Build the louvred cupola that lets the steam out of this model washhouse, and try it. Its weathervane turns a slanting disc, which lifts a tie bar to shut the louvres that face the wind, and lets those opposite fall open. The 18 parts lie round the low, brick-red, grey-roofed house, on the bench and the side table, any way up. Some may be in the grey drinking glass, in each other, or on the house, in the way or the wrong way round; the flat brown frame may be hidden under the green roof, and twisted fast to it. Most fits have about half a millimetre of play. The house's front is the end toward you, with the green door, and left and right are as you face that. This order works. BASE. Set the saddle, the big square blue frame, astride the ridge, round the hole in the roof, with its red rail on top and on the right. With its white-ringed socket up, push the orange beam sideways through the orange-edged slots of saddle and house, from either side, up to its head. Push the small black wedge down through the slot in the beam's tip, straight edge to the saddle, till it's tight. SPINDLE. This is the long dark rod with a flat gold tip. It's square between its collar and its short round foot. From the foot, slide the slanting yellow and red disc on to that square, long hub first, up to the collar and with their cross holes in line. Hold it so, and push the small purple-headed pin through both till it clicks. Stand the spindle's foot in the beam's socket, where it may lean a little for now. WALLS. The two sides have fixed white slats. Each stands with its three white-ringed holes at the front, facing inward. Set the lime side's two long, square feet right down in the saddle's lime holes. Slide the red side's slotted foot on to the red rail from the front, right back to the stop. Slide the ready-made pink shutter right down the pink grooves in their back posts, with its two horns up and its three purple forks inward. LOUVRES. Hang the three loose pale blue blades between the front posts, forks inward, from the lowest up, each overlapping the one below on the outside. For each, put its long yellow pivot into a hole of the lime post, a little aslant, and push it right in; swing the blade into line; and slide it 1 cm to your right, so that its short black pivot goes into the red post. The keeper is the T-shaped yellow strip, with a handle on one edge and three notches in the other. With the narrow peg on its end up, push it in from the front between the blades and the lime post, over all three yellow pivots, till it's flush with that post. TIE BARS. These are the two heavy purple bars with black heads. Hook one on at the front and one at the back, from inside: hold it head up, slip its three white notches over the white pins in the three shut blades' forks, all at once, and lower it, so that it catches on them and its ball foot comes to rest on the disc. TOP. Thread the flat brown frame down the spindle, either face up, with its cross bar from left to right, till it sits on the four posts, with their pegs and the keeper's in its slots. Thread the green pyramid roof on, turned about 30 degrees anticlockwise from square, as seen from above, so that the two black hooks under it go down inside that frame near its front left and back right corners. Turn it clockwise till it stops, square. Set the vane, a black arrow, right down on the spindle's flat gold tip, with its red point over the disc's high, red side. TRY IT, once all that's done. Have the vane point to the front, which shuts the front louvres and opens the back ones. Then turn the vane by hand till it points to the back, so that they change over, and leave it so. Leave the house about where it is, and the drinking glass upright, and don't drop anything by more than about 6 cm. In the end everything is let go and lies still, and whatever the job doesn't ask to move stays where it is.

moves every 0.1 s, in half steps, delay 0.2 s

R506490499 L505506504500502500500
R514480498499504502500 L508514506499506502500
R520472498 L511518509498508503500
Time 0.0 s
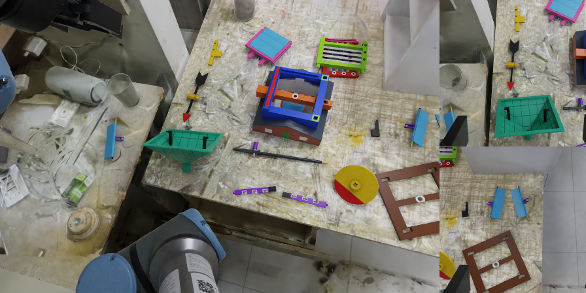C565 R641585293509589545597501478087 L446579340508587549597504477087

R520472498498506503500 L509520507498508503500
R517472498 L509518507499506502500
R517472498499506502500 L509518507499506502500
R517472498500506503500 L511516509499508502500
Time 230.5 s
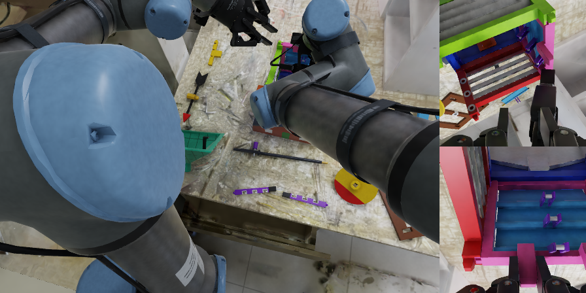C565 R553661393516584551405500531015 L520637383569572498542462582027

hold
R501504498
R501504498
R500500500
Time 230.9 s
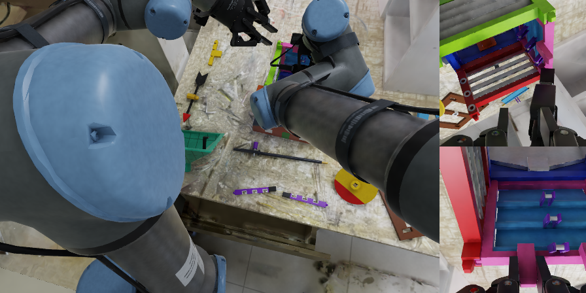C565 R553661393516584552405499531015 L520637383569572498542462582027

hold
hold
hold
R500500500500500500514
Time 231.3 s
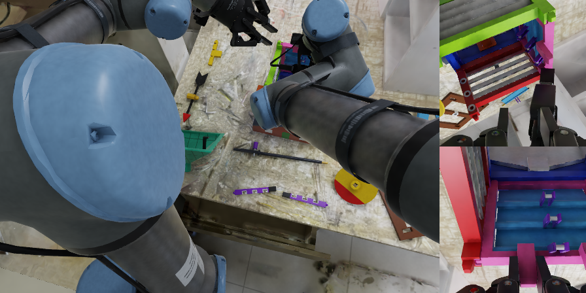C565 R553661393516584552405499531015 L520637383569572498542462582027

R500500500500500500512
R500500500500500500512
R500500500500500500505
hold
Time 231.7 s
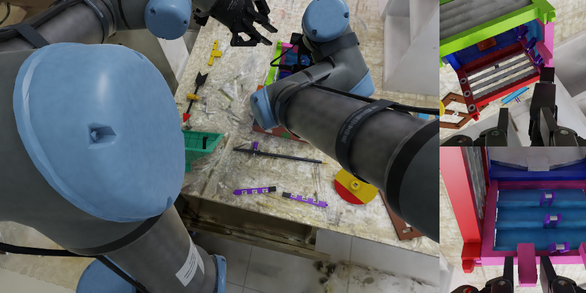C565 R553661393516584552405499531028 L520637383569572498542462582027

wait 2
R500494497 L500504497506508502500
R500488497 L498506493513516503500
R498480496 L497510490522526505500
R497478498 L497512488526532506500
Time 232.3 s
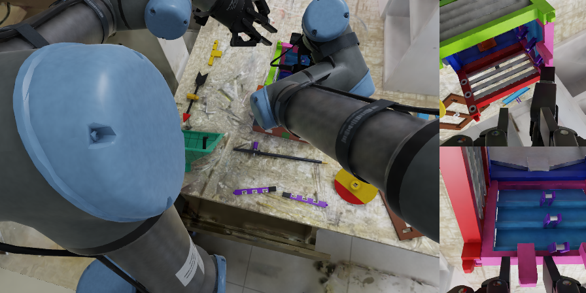C565 R553661392516584551405500531027 L520637383568573497546460579027

R497472498 L497512485528536507500
R498470496 L497510485528536507500
R497472495502502504500 L497508485525534507500
R495478491501504506500 L497508485526534506500
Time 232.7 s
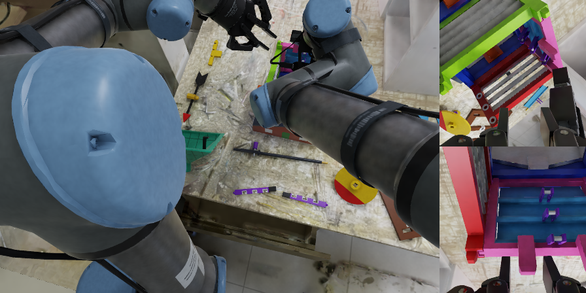C565 R552657391516584551405500531027 L519639381565576496563450560027

R493484487500506510500 L497506485526536506500
R495488483498506512500 L497504485526536506500
R492494481498508516500 L498504486525536507500
R493498477496510517500 L498502486523536506500
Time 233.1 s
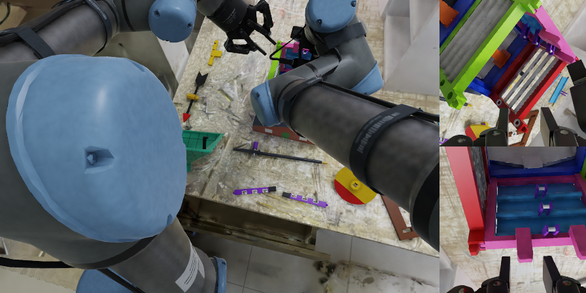C565 R551654389513585551406495534027 L518641378561579495575445535027

R490500474497514520500 L498504483523538506500
R490500474497514520500 L497500485523538506500
R490500474497514520500 L496500486523538506500
R491498473497512520500 L497500485522538505500
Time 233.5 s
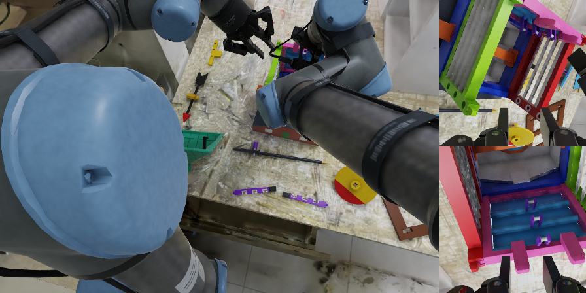C565 R549654385507588548410484541027 L517641376556583494583444508027

R491496473495514522500 L497498488522538505500
R492494475495514522500 L498498486522538505500
R492494475495514522500 L497498488522538505500
R491494473497514520500 L497498485522540505500
